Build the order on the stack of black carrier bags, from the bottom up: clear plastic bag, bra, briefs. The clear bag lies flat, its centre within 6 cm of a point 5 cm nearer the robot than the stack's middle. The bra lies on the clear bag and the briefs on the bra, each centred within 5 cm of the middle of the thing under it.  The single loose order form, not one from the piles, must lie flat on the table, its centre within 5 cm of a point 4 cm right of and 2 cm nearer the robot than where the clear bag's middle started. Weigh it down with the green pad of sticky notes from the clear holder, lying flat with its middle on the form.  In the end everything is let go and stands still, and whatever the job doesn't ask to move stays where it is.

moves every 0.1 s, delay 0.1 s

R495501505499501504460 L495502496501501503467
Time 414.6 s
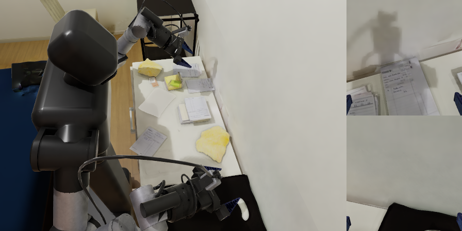C553 R546678315586529542543502410104e432685273 L524678468580559490488500401103e423678481

R491502511499502507460 L490503492501502505467
R484501521497502511460 L484504486502504509479
R479503526497502515460 L479507482503505512500e499475518
R478500529496502515467 L478506481503505512500e497469521
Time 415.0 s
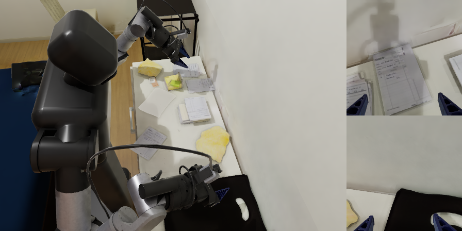C553 R539680323580548536537508408036e442682272 L516680462570570488483500401071e424672485

R478502528496502515482 L477508482503505512500
R477501528496502515495 L476509482504505513500
R477502528496502515500 L477507481504505512500e504467515
R478501528496502515500e554461500 L477506481503505512500e502462516
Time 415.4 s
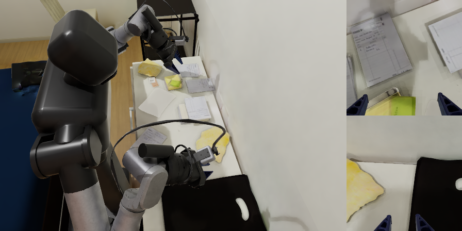C553 R530681333569565531531512406025e460674271 L507683455558581487477501403071e426663490

R478502528496503515500e551457504 L477508482503505513500
R478504525495503515500 L477508482503505513500
R478504527496502516500 L477507482504505512500e511467506
R478503527497502516500e537455516 L477507482504505512500e510463506
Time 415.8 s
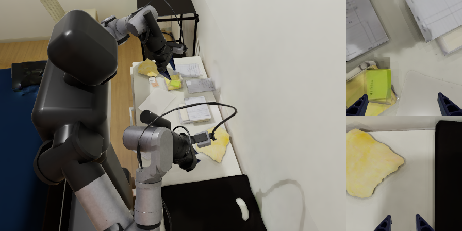C553 R520683344553581525523515404025e479659276 L497686447541590487471500404071e430651493

R479502524496503516500e532456518 L477507482503505512500
R481503522496503515500 L479506483503505511500
R484502520497502512500 L482505486503505510500e515480498
R486502516498502510500e514482517 L486504488502504508500e510479499
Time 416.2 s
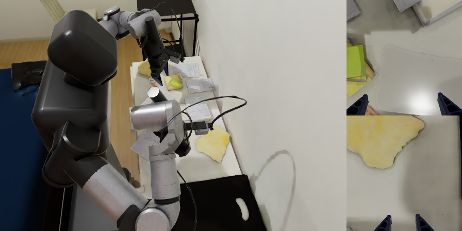C553 R512684354535592519516515402025e491647283 L488689440524596489464498407071e435642494

R493501509498501505500e507481505 L493502495501501504500
R495501506498501504500 L494502495500501503500
R493502507499502505500 L493502494501501504500e504487499
R493502508499501505500 L493502494501502504500e505483499
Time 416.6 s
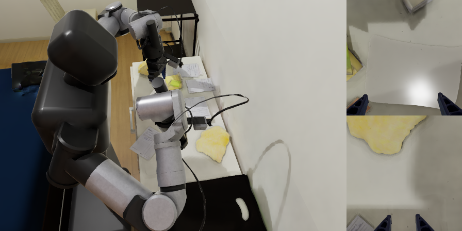C553 R509685357528594517513514402025e494641287 L485690438518598490462497407071e438637493

R494501506499501505500e503481501 L495501496501501503500
R496501505499501504500e501476497 L495501496501501503500
R499500502499501502500 L496501497e502490499
R496501503499501503500 L496501497500501502500e500486500
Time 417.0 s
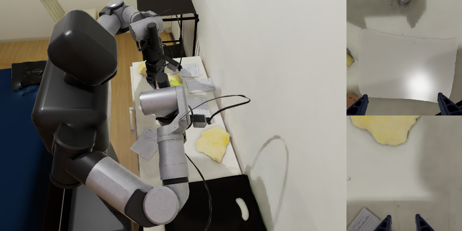C553 R506685360522596516511514402025e495636289 L483690436514599491461497408071e440633493

R496501504 L496501498
R496501505499500503500e500482500 L496501497500501502500
R497501503e498477496 L497501498
R502500499
